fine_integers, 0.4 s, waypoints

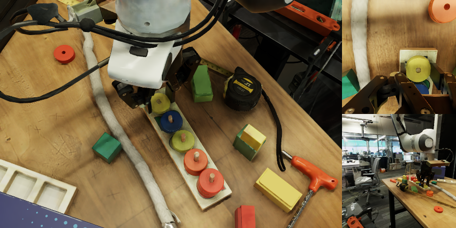R 553 -6 28, 0 1 -100, -94 33 0, 35. Camera 777 203 560, -36 -29 -88, -66 75 2
55308,-552,2752,-18132,25616,94,3544

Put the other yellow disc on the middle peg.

54873,-536,4329,-18185,25683,65,1748
